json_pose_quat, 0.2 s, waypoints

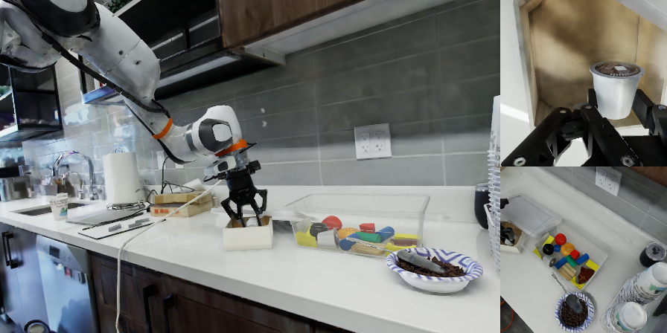R 649 -18 60, 9 -15 -98, 48 -86 18, 42. Camera 0 -520 279, 80 60 -6, 59 -80 -10
{"arm": {"position": [0.649, -0.018, 0.060], "rotation": [0.086, 0.964, 0.249, 0.023], "gripper": 0.042}}

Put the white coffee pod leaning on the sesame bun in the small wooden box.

{"arm": {"position": [0.650, -0.020, 0.044], "rotation": [0.086, 0.962, 0.259, 0.020], "gripper": 0.002}}
